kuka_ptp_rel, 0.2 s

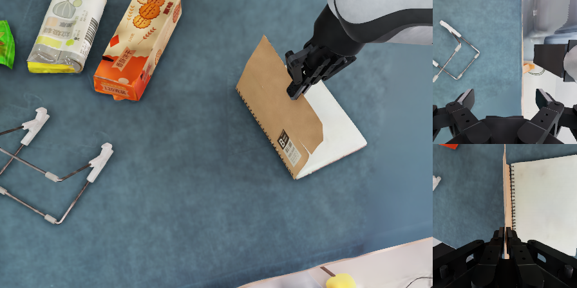R joints 99 -30 -102 -134 -8 133 -53, 484 -208 147, -10 40 -91, 18 -89 -41, 4. L joints 1 -40 -1 -154 0 112 46, 320 250 287, -5 1 -100, -100 1 5, 85. Camera 95 15 834, 42 -10 -90, -23 -97 0

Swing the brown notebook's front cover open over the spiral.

R: PTP_REL {A1 -0.41, A2 6.52, A3 5.21, A4 -2.30, A5 0.22, A6 2.46, A7 5.00}
R: GRIP(0.0)
